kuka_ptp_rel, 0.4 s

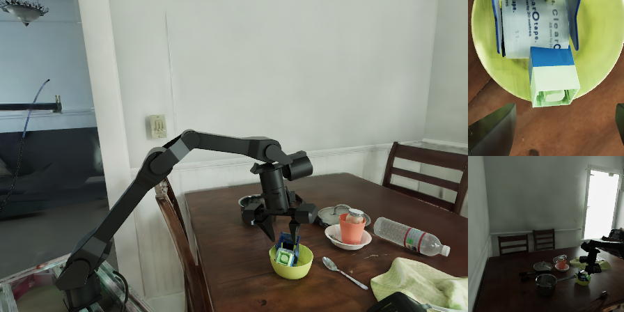R joints -30 132 119 -68 5 -44, 413 -256 115, 9 -15 -98, 23 -96 17, 55. Camera -113 -617 478, 69 69 -21, 70 -71 -4

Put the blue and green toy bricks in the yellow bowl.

PTP_REL {A1 -0.07, A2 -2.48, A3 0.99, A4 -3.08, A5 -0.20, A6 0.32}
GRIP(85.6)
